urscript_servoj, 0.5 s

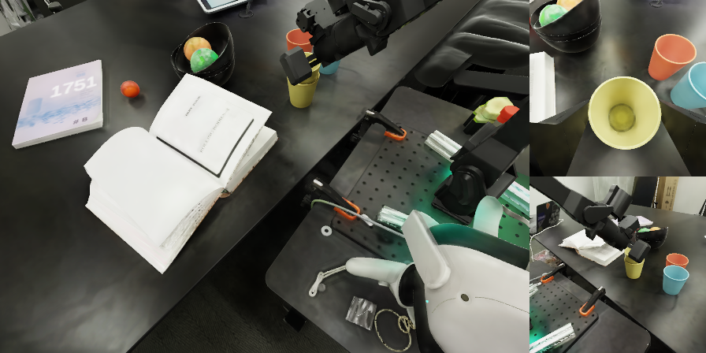R joints -11 90 47 -2 0 0, 403 -82 115, 69 -14 -71, -20 -98 0, 75. Camera 111 369 478, 38 -38 -84, -76 -65 -5
servoj([-0.1998, 1.5772, 0.8282, -0.0402, 0.0001, -0.0015])
rq_move(33)

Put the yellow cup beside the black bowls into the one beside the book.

servoj([-0.2001, 1.6147, 0.7906, 0.0347, -0.0007, -0.0018])
rq_move(49)
